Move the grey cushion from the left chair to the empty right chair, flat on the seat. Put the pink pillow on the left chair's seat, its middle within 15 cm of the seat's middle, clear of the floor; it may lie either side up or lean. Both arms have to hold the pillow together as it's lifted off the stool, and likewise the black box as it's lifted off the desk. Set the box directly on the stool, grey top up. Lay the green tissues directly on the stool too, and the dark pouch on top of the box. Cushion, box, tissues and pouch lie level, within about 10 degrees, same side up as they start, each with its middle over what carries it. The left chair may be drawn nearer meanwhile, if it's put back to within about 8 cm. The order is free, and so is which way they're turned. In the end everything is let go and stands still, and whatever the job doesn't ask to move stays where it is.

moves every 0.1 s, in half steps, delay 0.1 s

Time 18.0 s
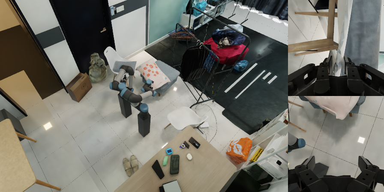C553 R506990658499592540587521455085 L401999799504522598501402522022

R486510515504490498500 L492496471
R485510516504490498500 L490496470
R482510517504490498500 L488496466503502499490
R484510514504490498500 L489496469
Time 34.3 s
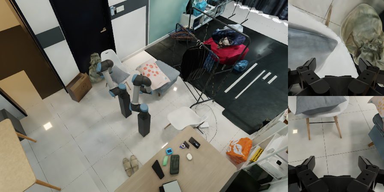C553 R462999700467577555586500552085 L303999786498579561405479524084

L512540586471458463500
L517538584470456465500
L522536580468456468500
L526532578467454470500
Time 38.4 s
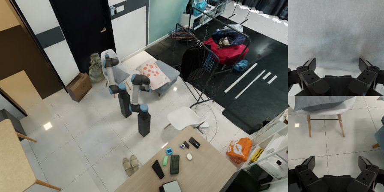C553 R453999711466581549582500557085 L330999828507600494439500421084

R483518520497496498500 L517496485
R483518523497496498500 L517496485
R483518520498496496500 L517496485
R485518519 L519496486
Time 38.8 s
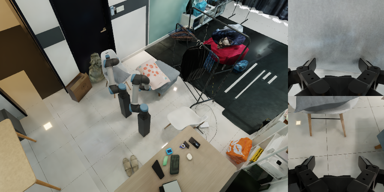C553 R451999714466582547581500559085 L332999825507600494439500421084

R483518520498496496500 L520498484
R484520521497496498500 L520498484
R484518521495496497500 L518498483
R484518521 L518496483
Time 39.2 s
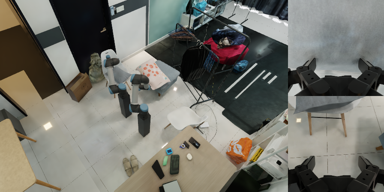C553 R448999717466583544579499561085 L335999823507600495439500421084

R483518520497496498500 L518496483
R483518520497496498500 L521498482
R485518519497496498500 L520498484
R484518521498496496500 L521498482
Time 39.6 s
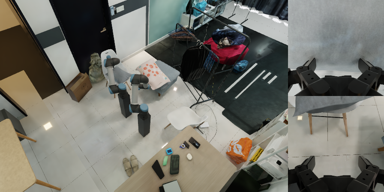C553 R445999721467584542578500563085 L338999820506600495439500421084

R484518521 L518498483
R482518522498496496500 L521500482
R484518518497496498500 L521500482
R484518518495496497500 L521500482
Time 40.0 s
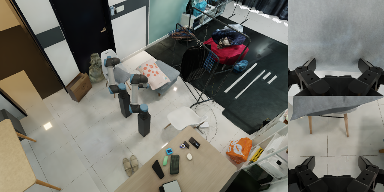C553 R442999724467585540576499565085 L341999818506600495439500421084

R485518519 L519500481
R483520523497496498500 L520500480
R484518521 L520500480
R483518520497496498500 L516500486
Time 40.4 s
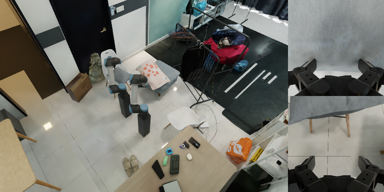C553 R439999728467587538575499566085 L343999815506600495439500421084

R483518520496496495500 L509498494
R483520520496496495500 L505498496
R485518519 L503498495
R484518518497498498500 L495498504500500496500
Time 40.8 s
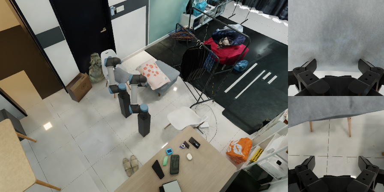C553 R435999732468588535573499568085 L345999814506600495439500421084

R485518519497496498500 L487496513500500493500
R484518518497496498500 L478496519501500491500
R487516518497496498500 L477498518501500491500
R489512514 L480500513502500494500
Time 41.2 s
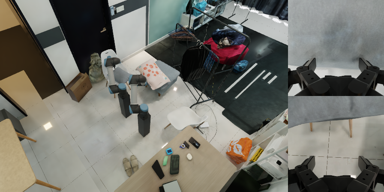C553 R433999735468589533572500570085 L343999817510599495439502421084

R490512512 L484504511501502491500
R490514512498498499500 L485506509500502488500
R489514514 L485506509501502484500
R490512512497496498500 L485504509502500485500
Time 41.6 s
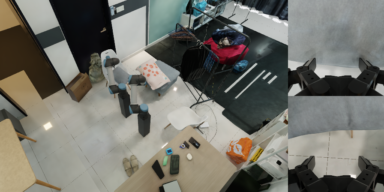C553 R430999738469590531571500571085 L340999819518598495438507422084

R491512511 L486504508501500487500
R491510511 L487504509502500489500
R495508508 L490502505501500491500
R495508508499498497500 L490502505503500492500
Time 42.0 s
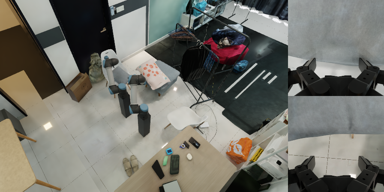C553 R429999739469590530570500572085 L339999821524597496439512422084

R496508507 L488502504501500491500
R493508507 L488504504502502494500
R496506507 L489502502502500494500
R496506507498498499500 L489502502502500494500
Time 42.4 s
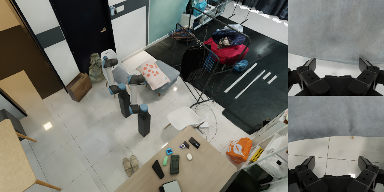C553 R428999741469590530569500572085 L338999822529596496439516422084

R497506505 L489502502502500494500
R495506504 L491502504500500496500
R498506503 L492502502500500496500
R498506503 L491502504
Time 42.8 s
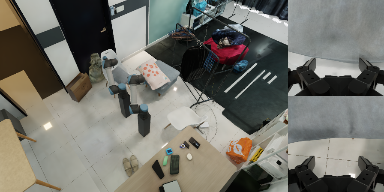C553 R427999742469591529568500573085 L338999822532595497439518423084

R498506503 L490502501500500496500
R498504503 L492502502
R498504503498500499500 L490500501500500496500
R498504503 L492500502
